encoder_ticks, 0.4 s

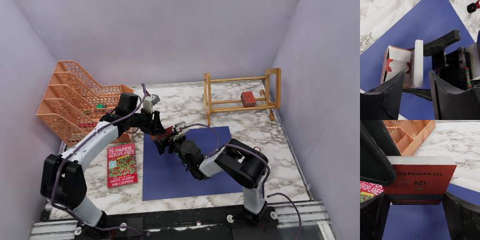R joints 48 110 39 68 13 16, 346 35 107, 82 57 -6, 54 -80 -27, 82. L joints -25 96 76 -24 34 -4, 353 48 174, 31 -75 -59, -65 -62 44, 41. Camera -127 -18 934, 56 -2 -83, -7 -100 -2
2590,3295,2491,2818,2197,2227,82,1768,3144,2909,1779,2438,2000,41

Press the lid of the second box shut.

2590,3296,2492,2817,2197,2227,70,1820,3203,2934,1799,2467,2090,42
